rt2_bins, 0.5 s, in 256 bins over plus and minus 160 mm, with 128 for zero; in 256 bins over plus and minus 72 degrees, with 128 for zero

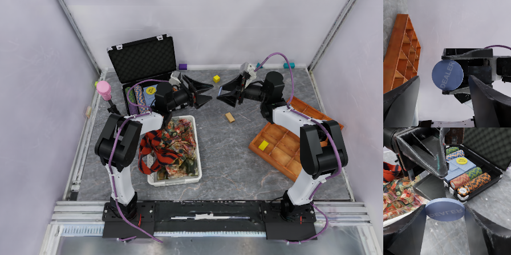R 413 -55 236, 29 96 -2, 96 -29 -3, 48. L 422 -7 225, 54 -84 -4, 3 -3 100, 63. Camera -155 38 960, 49 3 -87, 1 -100 -2

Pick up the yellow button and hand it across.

0 173 70 104 115 164 91 144 185 169 109 161 116 149 64
